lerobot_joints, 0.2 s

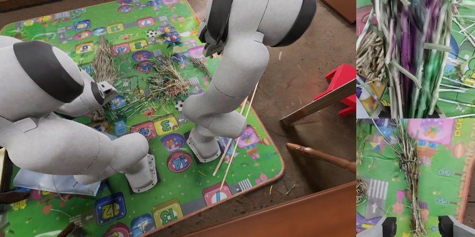R joints -50 8 15 -136 -3 143 5, 418 -486 190, 0 1 -100, 13 -99 -1, 46. L joints 4 0 5 -160 2 159 34, 372 256 131, -1 0 -100, 31 -95 -1, 29. Camera -139 6 860, 34 -14 -93, -39 -92 0
{"right_j1.pos": -49.8, "right_j2.pos": 7.8, "right_j3.pos": 15.5, "right_j4.pos": -135.6, "right_j5.pos": -2.7, "right_j6.pos": 142.9, "right_j7.pos": 4.9, "right_grip.pos": 60, "left_j1.pos": 3.9, "left_j2.pos": -0.4, "left_j3.pos": 5.1, "left_j4.pos": -160.2, "left_j5.pos": 1.6, "left_j6.pos": 158.9, "left_j7.pos": 33.9, "left_grip.pos": 37}

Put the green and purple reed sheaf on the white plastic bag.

{"right_j1.pos": -49.8, "right_j2.pos": 7.8, "right_j3.pos": 15.5, "right_j4.pos": -135.6, "right_j5.pos": -2.7, "right_j6.pos": 142.9, "right_j7.pos": 4.9, "right_grip.pos": 59, "left_j1.pos": 7.0, "left_j2.pos": -2.4, "left_j3.pos": 8.3, "left_j4.pos": -162.6, "left_j5.pos": 0.9, "left_j6.pos": 160.3, "left_j7.pos": 37.4, "left_grip.pos": 0}
